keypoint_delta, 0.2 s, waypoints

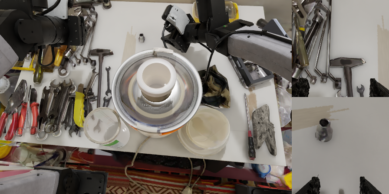R 48 537 412, -67 60 44, 45 -14 88, 37. L -213 414 340, 6 78 62, 100 0 -9, 56. Camera 600, -4 94 33, 100 4 0

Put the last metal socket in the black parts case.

R481496508481477503490481511 L500500500505499500496499500
